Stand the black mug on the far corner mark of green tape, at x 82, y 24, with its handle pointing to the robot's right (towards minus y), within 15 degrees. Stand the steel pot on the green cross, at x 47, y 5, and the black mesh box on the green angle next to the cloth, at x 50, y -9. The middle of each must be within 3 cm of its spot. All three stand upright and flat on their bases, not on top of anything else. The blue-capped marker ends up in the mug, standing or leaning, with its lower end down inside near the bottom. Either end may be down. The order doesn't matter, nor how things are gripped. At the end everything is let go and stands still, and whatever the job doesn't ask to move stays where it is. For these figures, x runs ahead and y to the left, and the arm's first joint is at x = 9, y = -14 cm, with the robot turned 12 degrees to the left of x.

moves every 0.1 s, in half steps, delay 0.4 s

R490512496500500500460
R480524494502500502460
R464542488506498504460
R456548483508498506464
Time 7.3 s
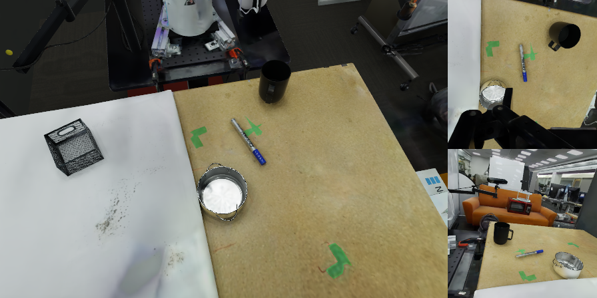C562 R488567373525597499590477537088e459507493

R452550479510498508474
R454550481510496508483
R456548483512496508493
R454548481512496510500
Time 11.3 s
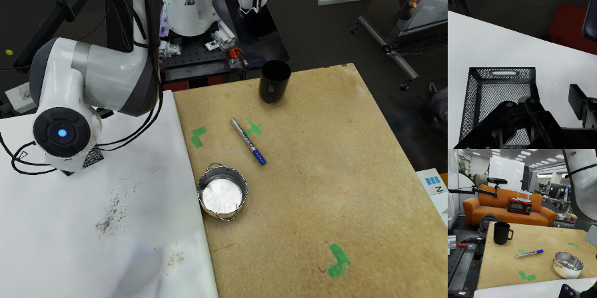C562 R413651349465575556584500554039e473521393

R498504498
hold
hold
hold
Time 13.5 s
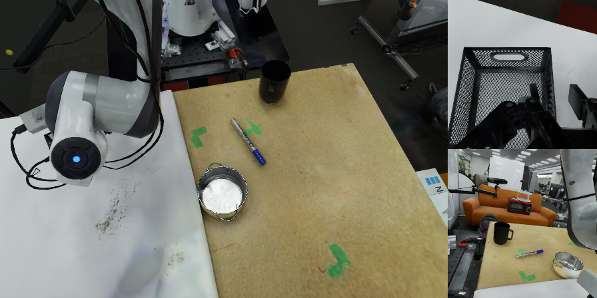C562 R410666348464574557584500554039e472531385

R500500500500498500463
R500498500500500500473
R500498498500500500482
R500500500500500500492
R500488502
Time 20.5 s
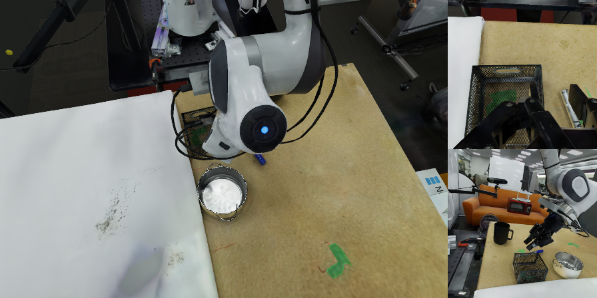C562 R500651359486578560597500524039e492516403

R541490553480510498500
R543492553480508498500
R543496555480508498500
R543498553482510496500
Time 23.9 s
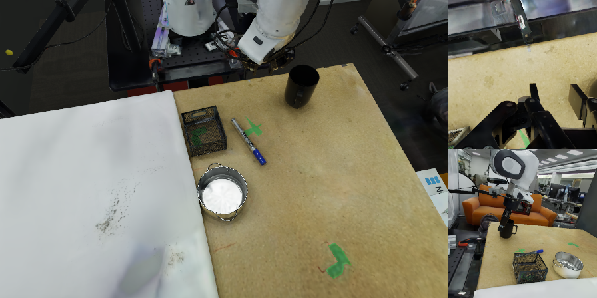C562 R526653390499597526600500503039e487498436

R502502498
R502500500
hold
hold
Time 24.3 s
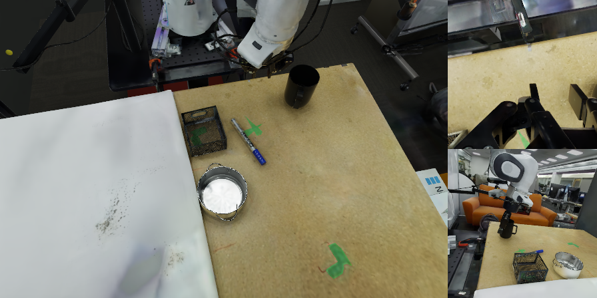C562 R526656390499597526600500503039e488499434

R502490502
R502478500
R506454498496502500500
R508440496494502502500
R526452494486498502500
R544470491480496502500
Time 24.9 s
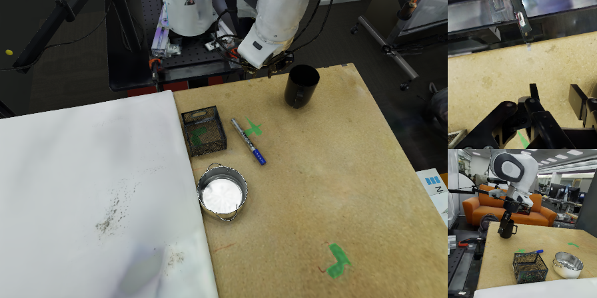C562 R526654390500597526600499503039e487499436

R552490489478498500500
R540492489482498500500
R528494488486498500500
R516496494492500502500
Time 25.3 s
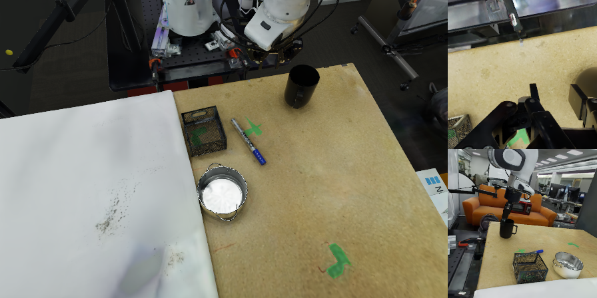C562 R532644388500599517600500504039e483497443

R516498494494500502500
R516498492494500500500
R520500492492500500500
R516500496494500500500
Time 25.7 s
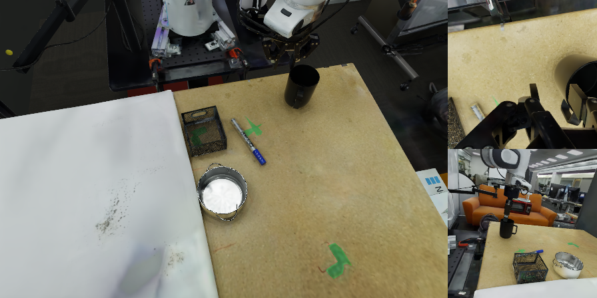C562 R539643387500600508600500505039e484497444

R512500494494500502500
R512500494
R514500494494500500500
R512500494
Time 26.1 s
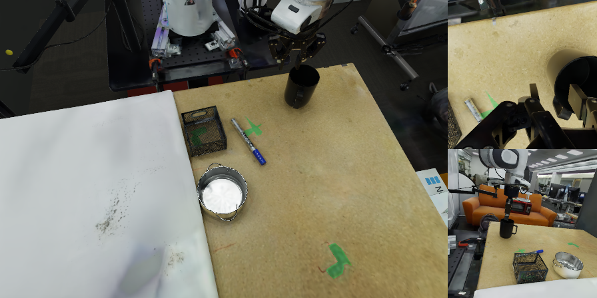C562 R543643386500600503600500505039e484497444

R504500498
hold
hold
hold
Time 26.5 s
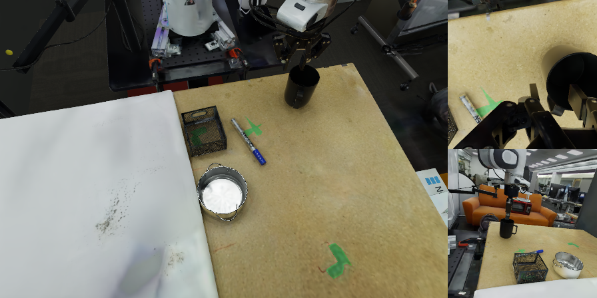C562 R545643385500600500600500505039e485497444

R500522496500496502500
R498538496
R500540494498496500500
R500528494
R500518498
R500522498
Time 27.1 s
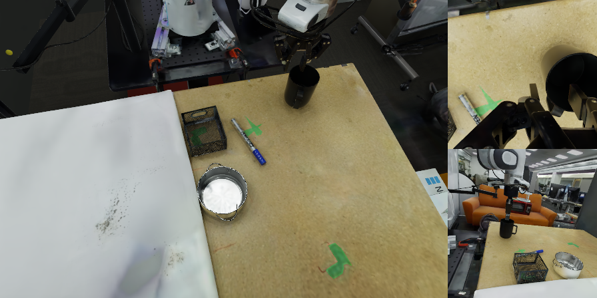C562 R545647385499600501600501507039e487498442

R500520498
R500514496
R500512496
R500514496
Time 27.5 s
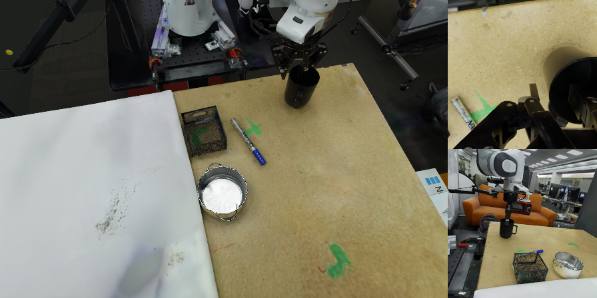C562 R545652384500600500600500508039e491499437

R500516498
R500508498
hold
hold
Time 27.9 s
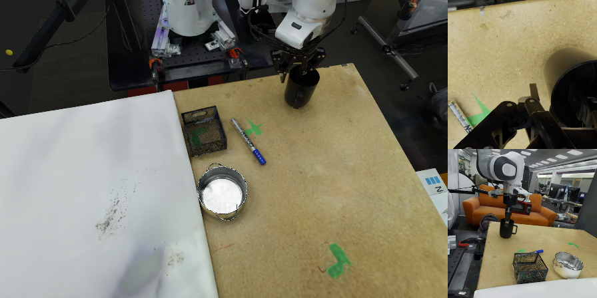C562 R545655384500600500600500508039e493500434

hold
hold
hold
hold
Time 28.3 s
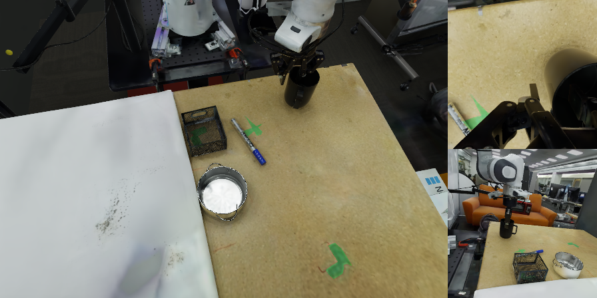C562 R545656384500600500600500508039e494501433

R500500500500500500460
R500500502502500500460
R500500500502500500463
R500500500500500500473
R500500500500500500482
R500502502500500500492
R502488498500500498495
